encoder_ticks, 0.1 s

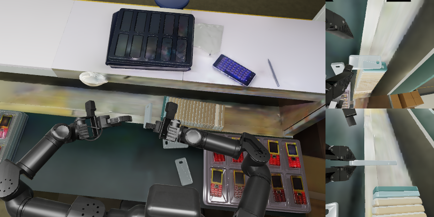R joints -73 -27 89 -103 -143 0 -50, 463 123 93, 30 52 -80, 3 -84 -54, 12. L joints -63 85 -73 -107 142 39 12, 464 239 135, 40 -64 -66, 6 -70 71, 84. Camera 59 33 1245, 41 2 -91, 10 -99 2
1213,1736,3056,875,419,2052,1482,12,1328,3013,1220,832,3662,2486,2190,84

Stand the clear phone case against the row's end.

1188,1804,3055,944,425,2071,1359,0,1327,3024,1221,828,3661,2489,2187,85
